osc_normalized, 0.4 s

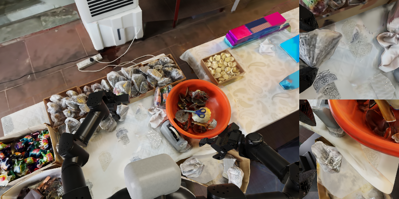R 286 -335 108, -3 34 -94, -63 -74 -25, 92. L 564 160 90, -1 -26 -97, -100 6 0, 68. Camera 40 10 1389, 42 -3 -91, -5 -100 1

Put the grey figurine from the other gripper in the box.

[0.231, 0.549, 0.332, 0.368, -0.259, 0.008, -1.00, -0.026, -0.007, 0.084, 0.000, 0.000, 0.000, 0.40]
